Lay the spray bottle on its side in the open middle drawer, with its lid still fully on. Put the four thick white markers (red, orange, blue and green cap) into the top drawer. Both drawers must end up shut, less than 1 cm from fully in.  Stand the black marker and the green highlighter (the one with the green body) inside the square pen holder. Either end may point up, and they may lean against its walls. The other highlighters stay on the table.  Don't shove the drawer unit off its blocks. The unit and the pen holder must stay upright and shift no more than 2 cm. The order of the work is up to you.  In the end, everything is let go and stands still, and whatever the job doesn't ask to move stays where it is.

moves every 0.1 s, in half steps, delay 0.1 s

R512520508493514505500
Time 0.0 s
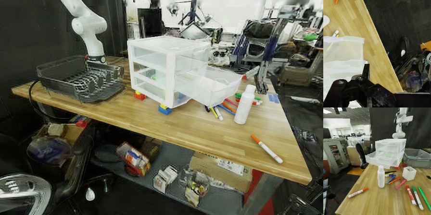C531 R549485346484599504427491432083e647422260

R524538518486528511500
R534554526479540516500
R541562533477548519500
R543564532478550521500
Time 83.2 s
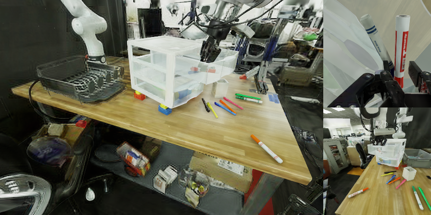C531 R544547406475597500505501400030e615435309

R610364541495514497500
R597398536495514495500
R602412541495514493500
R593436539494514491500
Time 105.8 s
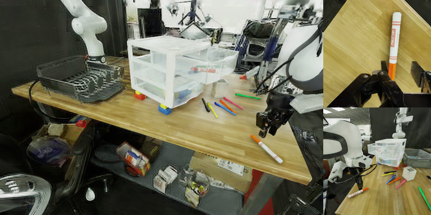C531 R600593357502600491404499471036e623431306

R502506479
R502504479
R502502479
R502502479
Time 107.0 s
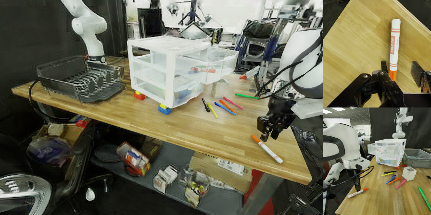C531 R601595354502600492404500473036e622431306

R500496498
hold
hold
hold
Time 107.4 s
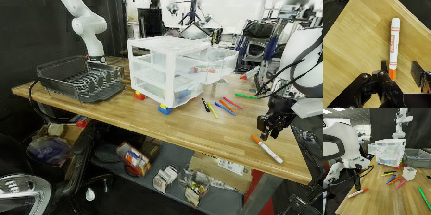C531 R601594354502600493404500473036e622431305

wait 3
R502526498
R505552493498502498500
R503564495
R502574498
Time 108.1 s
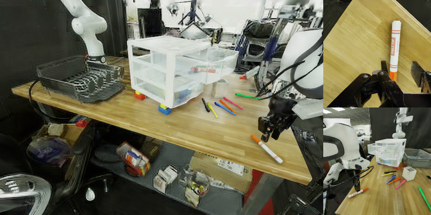C531 R602597353503600492404501473036e621432307

R498566502
R496554509
R493540516
R491530518
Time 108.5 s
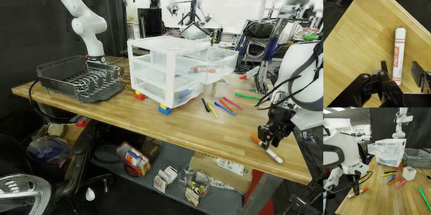C531 R603603351504599491404502473036e618435312

R491524518
R491522516
R493520514
R493520514
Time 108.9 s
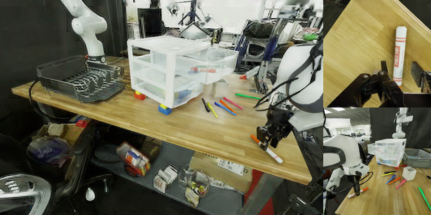C531 R602604351504600491404502473036e617437313

R493520514501502504463
R493520514501502504463
R496518511501502504465
R500514508500500502475
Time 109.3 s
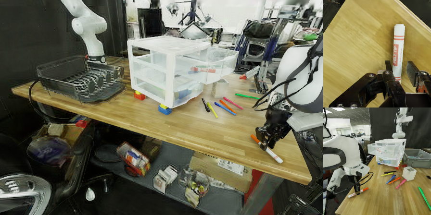C531 R601605352503600491403500475014e617437314

R501508506500498500485
R501508504500498500486
R501508504500498500486
R501508504500498500486
R501508504
R501508504
R501508504
R501508504
R501488504
R501466504
R501436506
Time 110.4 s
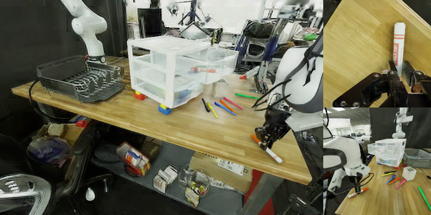C531 R601605353502600492403500475013e618437314

R503406504
R504410497
R502426491
R504450481
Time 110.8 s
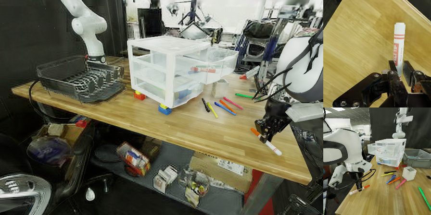C531 R600597357501600493403499476013e620434310

R509470474497496496490
R511480471497496496490
R511482473497496496490
R506482480
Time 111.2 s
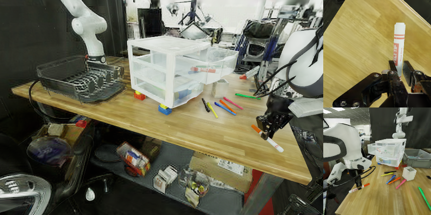C531 R601595356501600492403499475013e622432307

R502482487
R499488494
R500494498
hold
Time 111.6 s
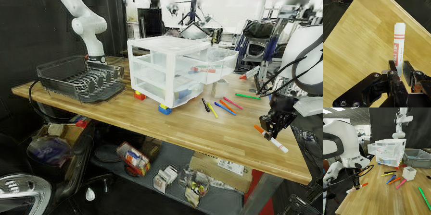C531 R601593353502600492404500474013e623430304

R500504502
R501506504
R499506504
R499506504
R499506504
R499506504
R499506504
R499506504
R499504504
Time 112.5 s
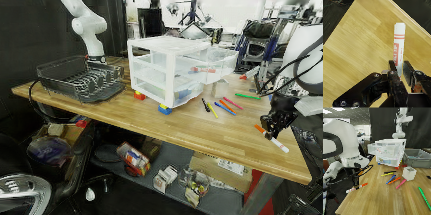C531 R602593353502600492403500474013e623430303

R499504504
R499502504
R499502504
hold
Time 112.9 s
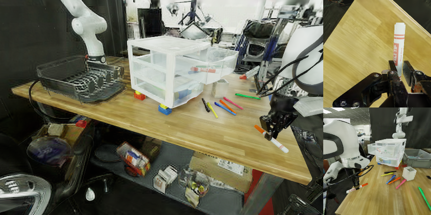C531 R602593353502600491403500474013e623430304

hold
hold
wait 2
R495456517500484500490
R490412533500468502490
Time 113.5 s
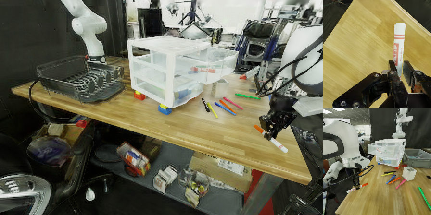C531 R601593354503600492404500473013e624429303

R484372544500456502490
R483342550501448504490
R483330546501444504490
R484330542499442504490
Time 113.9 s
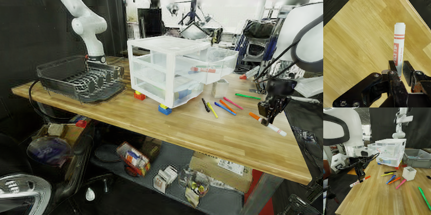C531 R598579362504600493410500456013e628426296

R485336540498442502490
R485342540498440502490
R482348542498440502490
R478354543498440500490
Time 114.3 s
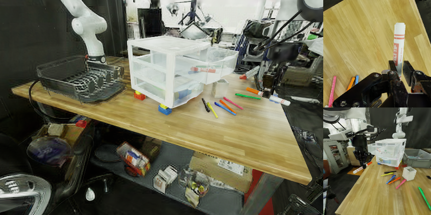C531 R594556370504600495425500433013e636422285

R467362551498440500490
R458370555498438500490
R444382566498438498490
R433394574496438499490
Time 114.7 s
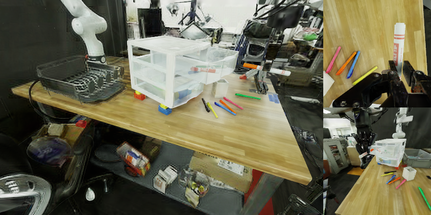C531 R590533380505600498449501414013e638422282

R430418577495444497490
R428442578495450497490
R429460575493456497490
R445478554493466497490
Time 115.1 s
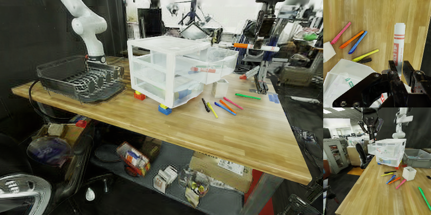C531 R582522390506600501468503405013e634423286

R441482552493468497490
R435480554493468497490
R425476562494466499490
R436478549494472499490
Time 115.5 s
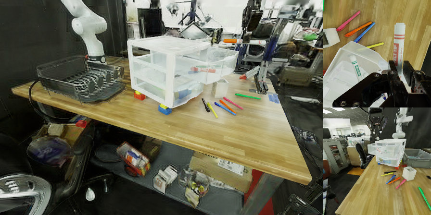C531 R575519399508600502482503402013e628426295

R433484552494472499490
R430488557492468500490
R421488565494466501490
R433492552494472501490
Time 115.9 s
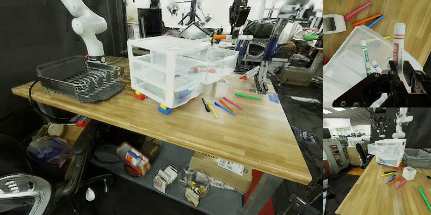C531 R569518407509600502492503400013e622429301

R436514549494472501490
R440536547492470502490
R443544544492470502490
R460562526493478504490
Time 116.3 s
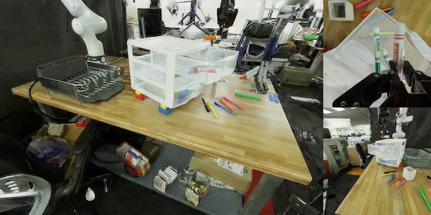C531 R561521415511599503505503400013e616435310

R476574511495484503490
R487580498495488505490
R491554496497490507490
R494550491498492509490
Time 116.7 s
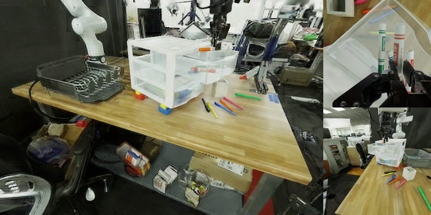C531 R560532417512599501508500400013e613439314

R493544487500492508490
R493542485500492508490
R493542483498492509490
R491536485498492509490
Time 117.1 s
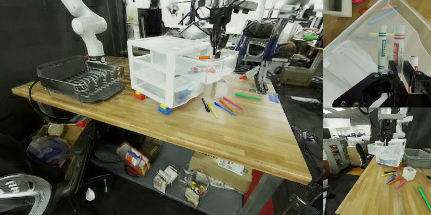C531 R561540416512599501509500400013e612440315

R489526488500492508490
R488520490500494508490
R486518491500494508490
R486516493498494509490
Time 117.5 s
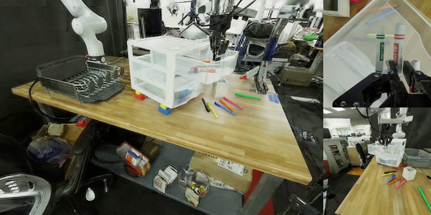C531 R562544416512599502509500400013e612440315

R486518493497494507490
R486516493498494509490
R484514493500494508490
R484510493500494508490
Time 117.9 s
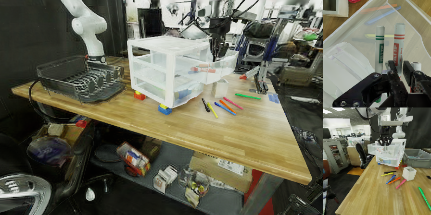C531 R562547416512599501509500400013e612441316

R484506493500494508490
R484502493498494509514
R486502493497494507514
R486502493497494507514
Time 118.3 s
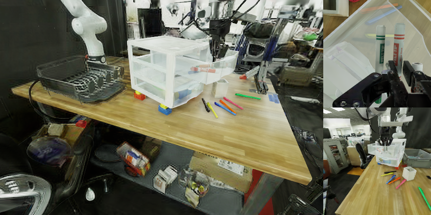C531 R562547416512599502509500400020e612441316

R486502493497494507507
R486502493499494506500
R491500496499496506500
R495500497
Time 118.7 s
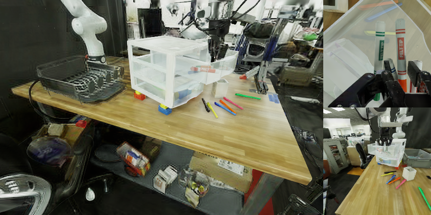C531 R560548415510599501511500401027e612441316

R499498496
R502496498
R502496498
R501496496
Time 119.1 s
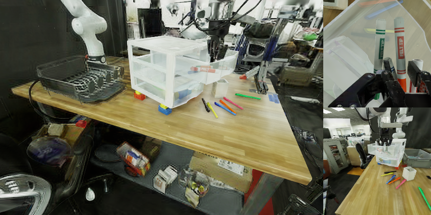C531 R560548415509600501512500401027e612441316

R501496496
R501496496
R502496498
hold
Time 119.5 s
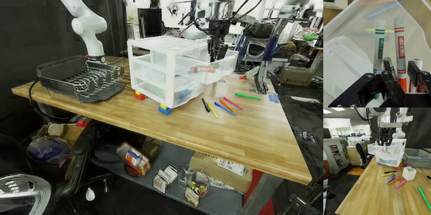C531 R560548415508600501512500401027e612441316

hold
hold
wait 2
R502454498500506500500
R503408495502512502500
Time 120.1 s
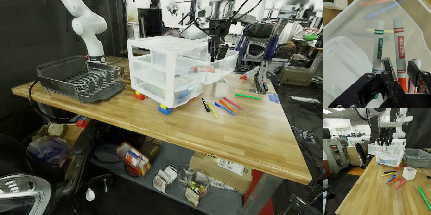C531 R560547415508600501512500401027e613439314

R509380484503526505472
R515370473504540509472
R531392451502550512475
R546422432502554512485
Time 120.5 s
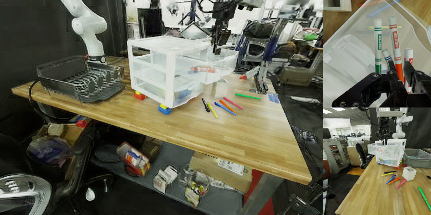C531 R560530414503600505499505400005e617434309

R545460438500542508494
R549484429499538506500
R551498427502538508500
R553504426504540509500
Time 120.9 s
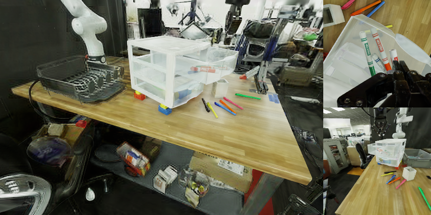C531 R566524406500600504482504402000e624428300

R556512422504544511500
R559516417505546513500
R547516429504540511500
R540530437504542511500
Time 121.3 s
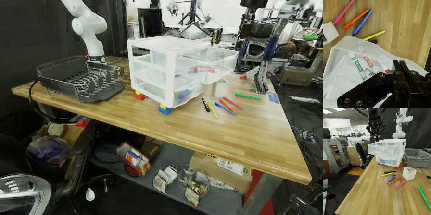C531 R573526396496600506463504407000e631424291

R532544447503548514500
R514566467503554516500
R499582484503556516500
R472572514502546512500
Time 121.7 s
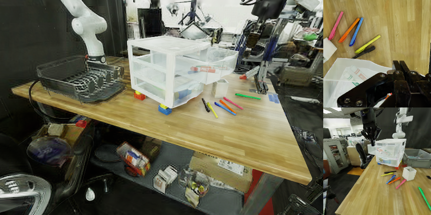C531 R577535388490599511441502419000e635422285

R451558540500536508500
R431534563499522504500
R420520579498514502500
R412512591498510500500
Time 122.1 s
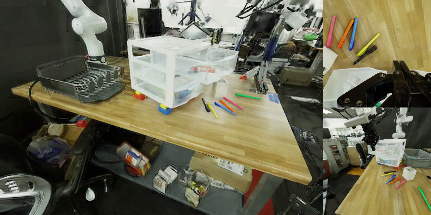C531 R572541392487598513431500427000e631424289

R409510596498508498500
R427510576498506498500
R427510574495504497500
R427508574495504497500
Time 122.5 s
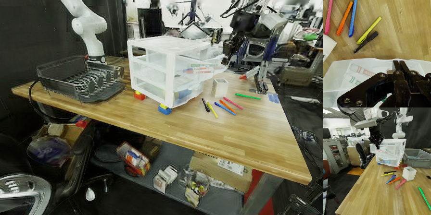C531 R564541401487598514430501428000e626427297

R437506562495504497500
R435506562495504497500
R438508557493504497500
R441508554493504497500
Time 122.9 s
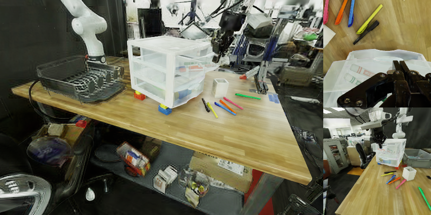C531 R556541409487598514430501428000e621430303

R447508549495504497500
R452508544495506497500
R458508537495506497500
R462506532495504497500
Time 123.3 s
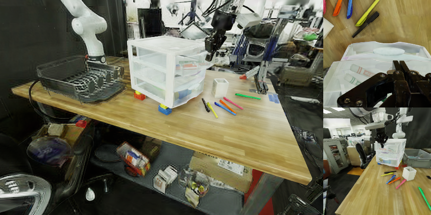C531 R551541414486598514430501428000e617433308

R469506527495504497500
R470506524495504497500
R472506524495504497500
R470506524495504497500
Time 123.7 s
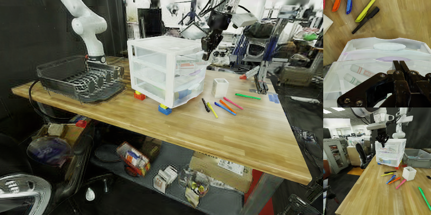C531 R549541416486598514430501428000e616435310

R470506524495504497500
R473506520495504497500
R477506517495504497500
R480506512495506497500
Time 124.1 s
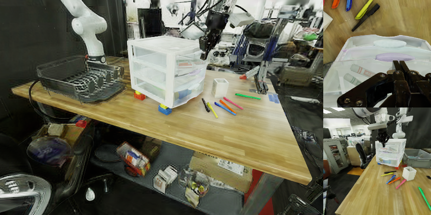C531 R548541418486598514431501428000e615436311

R482506512495506497500
R484506509495504497500
R484506509495504497500
R484506511
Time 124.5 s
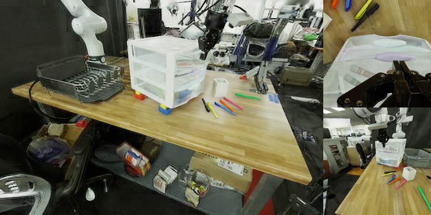C531 R547541418487598513430500429000e614437312

R486502511
R489500508
R495498503
R498496500
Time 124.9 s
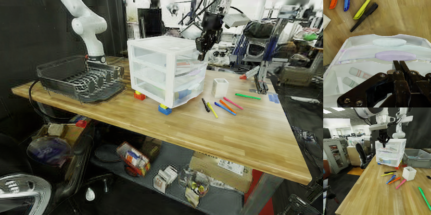C531 R546543419488599511429500430000e612439313

R498494500
R498494500
R498494500
R498494500
R498494500
R498494500
R498494502
R500494502
R500496502
R500496502
R500496502
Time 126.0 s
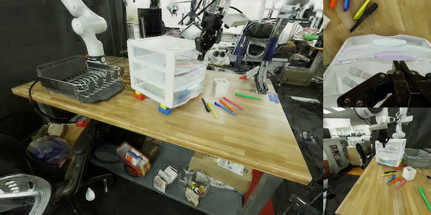C531 R545542419488599512429500430000e612438313

R521500482
R543506461502504502500
R562510441
R576536432500516502531
R586562430500528502531
R574564440500526500529
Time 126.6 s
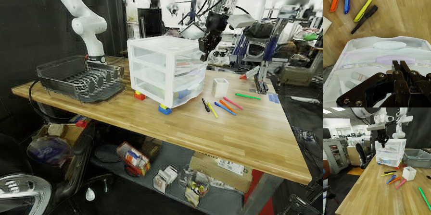C531 R550543415486598515425500434011e615435310

R561582457502532500520
R547592472504538499511
R538576478502530500500
R534588487504530497500
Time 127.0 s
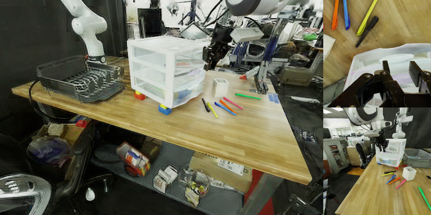C531 R555553412487597520415499448031e615434308

R534598495506532499500
R535594499505530497500
R535606499505532497500
R535612501505534497500
